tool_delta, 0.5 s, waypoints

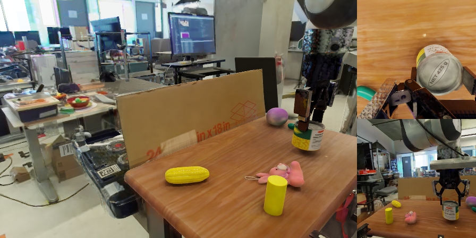R 316 210 533, -1 100 1, -80 0 -60, 65. Camera 285, -1 33 94, 100 2 0

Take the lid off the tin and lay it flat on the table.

R508501490500502500460
